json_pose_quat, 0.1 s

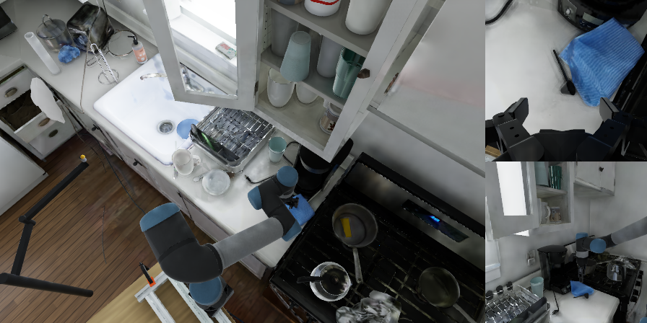R 461 -8 154, -1 -2 -100, 36 -93 1, 85. Camera 3 -178 1457, 35 29 -89, 64 -76 0
{"arm": {"position": [0.461, -0.008, 0.154], "rotation": [0.008, 0.983, 0.184, -0.006], "gripper": 0.085}}

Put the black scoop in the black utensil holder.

{"arm": {"position": [0.479, 0.003, 0.095], "rotation": [0.005, 0.939, 0.343, -0.016]}}
